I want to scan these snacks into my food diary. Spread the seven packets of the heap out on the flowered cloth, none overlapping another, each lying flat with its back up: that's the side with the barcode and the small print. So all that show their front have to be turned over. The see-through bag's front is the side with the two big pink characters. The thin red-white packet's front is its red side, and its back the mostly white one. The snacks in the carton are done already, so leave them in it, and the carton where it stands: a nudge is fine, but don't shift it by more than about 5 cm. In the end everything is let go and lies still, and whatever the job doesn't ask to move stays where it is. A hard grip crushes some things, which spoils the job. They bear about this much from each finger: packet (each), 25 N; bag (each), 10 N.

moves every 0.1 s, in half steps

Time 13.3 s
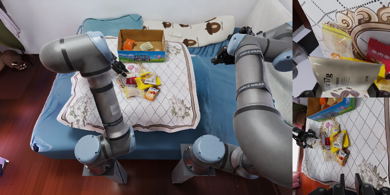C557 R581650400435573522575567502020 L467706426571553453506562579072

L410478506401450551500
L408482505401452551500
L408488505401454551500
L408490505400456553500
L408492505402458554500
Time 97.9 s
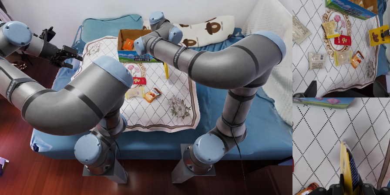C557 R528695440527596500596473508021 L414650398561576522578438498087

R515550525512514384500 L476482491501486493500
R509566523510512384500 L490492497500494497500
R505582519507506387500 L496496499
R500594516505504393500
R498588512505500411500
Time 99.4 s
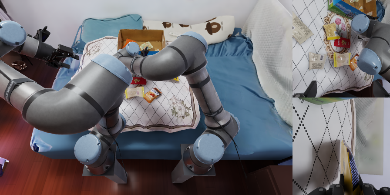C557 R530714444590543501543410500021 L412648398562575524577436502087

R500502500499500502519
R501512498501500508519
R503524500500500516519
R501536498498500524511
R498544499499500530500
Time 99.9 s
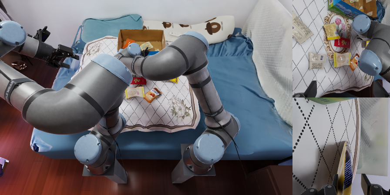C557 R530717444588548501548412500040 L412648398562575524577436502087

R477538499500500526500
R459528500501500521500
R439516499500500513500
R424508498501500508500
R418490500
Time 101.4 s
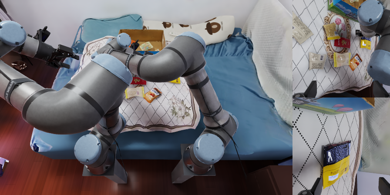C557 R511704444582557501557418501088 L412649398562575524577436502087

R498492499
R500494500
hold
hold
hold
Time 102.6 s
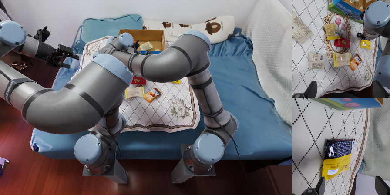C557 R511703441578563501561423517079 L412649398562575524577436502087

R502494424415416544500
R503494417411402549500
R503494414413392550500
R503494414417384551500
R501492413424376552500
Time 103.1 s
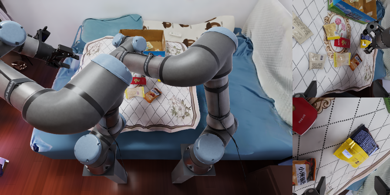C557 R512702429559581503553459575077 L412649398562575524577436502087

R501492413434370549500
R503492414441366547500
R503492414451360545500
R501492416458358546500
R500492420467362540500
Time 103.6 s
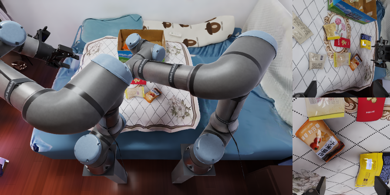C557 R512701416532594507494494600077 L412649398562575524577436502087

R502494424474366538500
R504494439483390530500
R504496451490410525500
R502496468495440516500
R501498480497464510500
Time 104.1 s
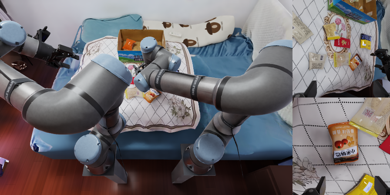C557 R512700407512599511444498583077 L412649398562575524577436502087

R500500490498480506500
R501500496499490502500
hold
hold
hold
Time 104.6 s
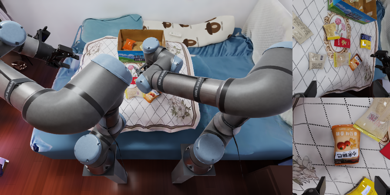C557 R512700406510599511439498579077 L412649398562575524577436502087

hold
R502510501505500494500
R502522501511500486500
R503548503525498469500
R502574504538496454500
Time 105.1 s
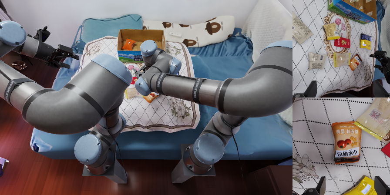C557 R513703406516598515438498579077 L412649398562575524577436502087

R502594504547494443500
R502606507553494438500
R499606504546494447500
R497602503537494458500
R496584502526496472500
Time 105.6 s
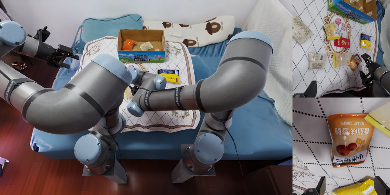C557 R514718407541584537435498576077 L412649398562575524577436502087

R496566499515498484500
R496544499509498492500
R496528499505500497500
R497516500
R498508499
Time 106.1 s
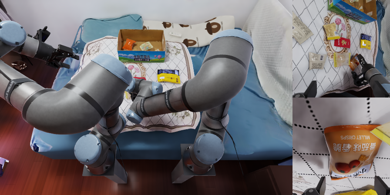C557 R513724407545579541434498575077 L412649398562575524577436502087

R498504499
hold
hold
hold
hold
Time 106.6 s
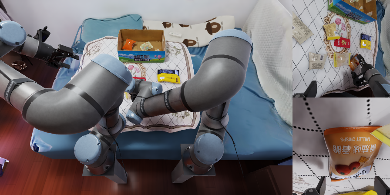C557 R513725407545579541435497576077 L412649398562575524577436502087

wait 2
R500502500
R500504500
R500506500
R500508500
R500508500
R500508500
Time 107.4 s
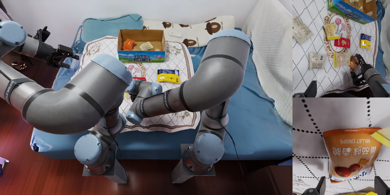C557 R513725407545579542435497576077 L412649398562575524577436502087

R500506500
R500506500
R500506500
R500508500
R500508500
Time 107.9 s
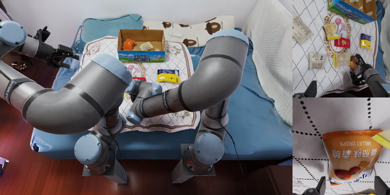C557 R513726407545579542435497576077 L412649398562575524577436502087

R500508500
R500508500
R498508499
R498508499
R498508499
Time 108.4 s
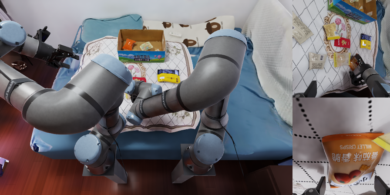C557 R513728407545579542435497576077 L412649398562575524577436502087

R500508500
R500508500
R500506500
R500506500
R500506500
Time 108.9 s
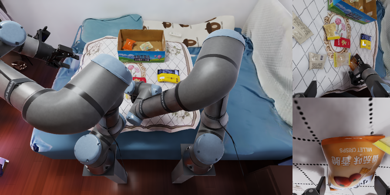C557 R513729407545579542435497576077 L412649398562575524577436502087

R500506500
R500506500
R500506500
R500506500
R500506500
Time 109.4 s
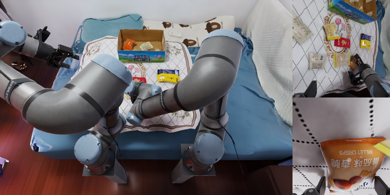C557 R513729407545579542435497576077 L412649398562575524577436502087

R500506500
R500506500
R500504500
R498504499
R498504499
R498506499
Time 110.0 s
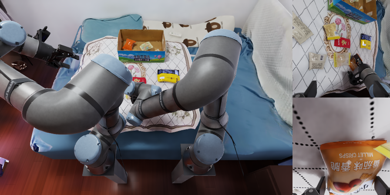C557 R512730407545579542435497576077 L412649398562575524577436502087

R500504500
R500504500
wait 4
R501502498
R501504498
R500504500
hold
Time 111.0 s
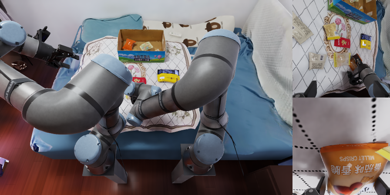C557 R512731407545579541435497576077 L412649398562575524577436502087

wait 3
R500498500
R501496498
R501496498500500500490
R501496498500500500490
R501496498500500500490
R500496500
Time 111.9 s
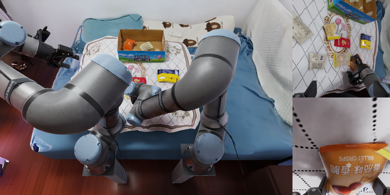C557 R513731407545579542435497576070 L412649398562575524577436502087

R500498500500500500495
R500496500
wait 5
R502498504
R506496505
R514488511
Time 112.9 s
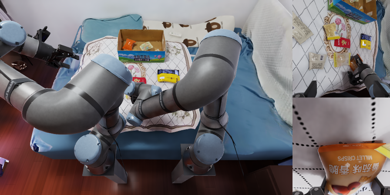C557 R513730407545579542435497576068 L412649398562575524577436502087

R522478518
R522462518
R523448516
R517444511
R512448507
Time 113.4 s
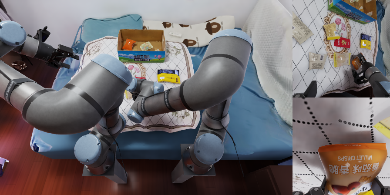C557 R515725409545579542435497576068 L412649398562575524577436502087

R507462504
R503476503
R502486501
R502494501
hold
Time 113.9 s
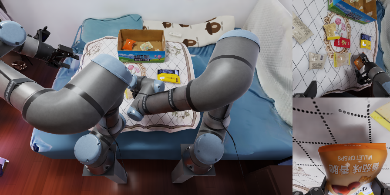C557 R516721409545579542435497576068 L412649398562575524577436502087

hold
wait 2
R503498500497494495500
R503496500495486491500
R504490498489470478500
R504486498485454467500
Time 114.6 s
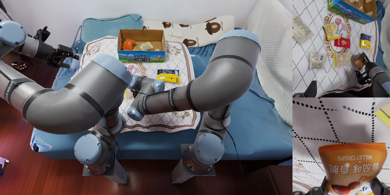C557 R516720410546578542431502572068 L412649398562575524577436502087

R507484498478438454500
R508482496475426446500
R510482498471420438500
R510484498469416433500
R510486498469416431500
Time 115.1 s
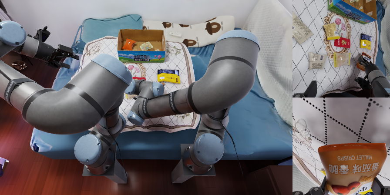C557 R518717410549571550414531540068 L412649398562575524577436502087

R508488496467416429500
R509490495467418427500
R509492495467418427500
R511494496467420424500
R510496498468422422500
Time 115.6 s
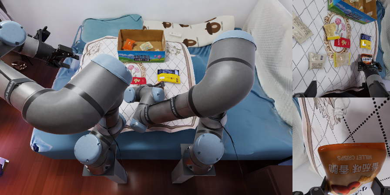C557 R519716409551561561425566496068 L412649398562575524577436502087

R508496496468424419500
R508498496469424418500
R508500496470426416500
R508500496469428415500
R508500496470430414500
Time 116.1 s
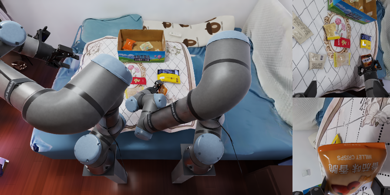C557 R521715409548551571467586461068 L412649398562575524577436502087

R508500496471432412500
R510500498472434410500
R510500498474436409500
R508500496475438407500
R508498496476438406500
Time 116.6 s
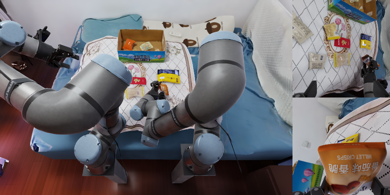C557 R522715409544540580523581447068 L412649398562575524577436502087

R508498496477440404500
R508496496479442403500
R508496496481444400500
R508496496481446400500
R508496496483448398500
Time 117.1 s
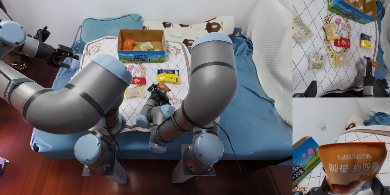C557 R523714408536529589573550454068 L412649398562575524577436502087

R508496496485450398500
R508502496488456407500
R505510497490460417500
R504522498494470438500
R503532497494480457500
